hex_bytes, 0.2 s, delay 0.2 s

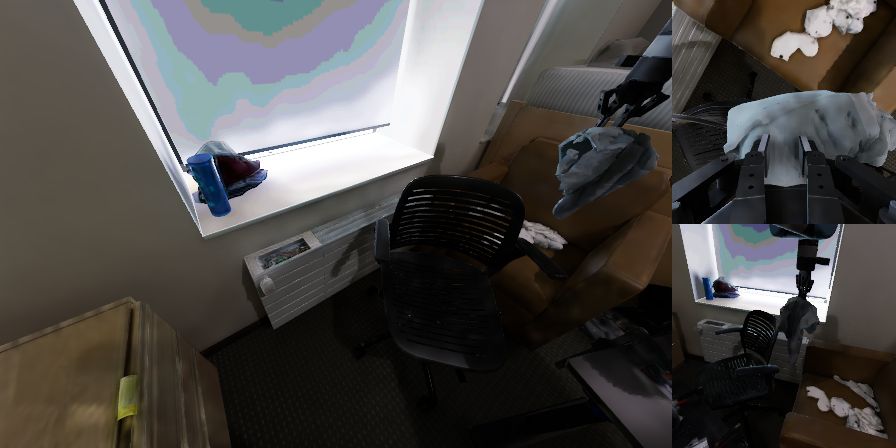R 806 170 659, 0 100 0, 93 0 -38, 24. Camera 487, 1 66 75, 100 -2 0

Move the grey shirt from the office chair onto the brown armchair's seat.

9F8840A33800800800FEB
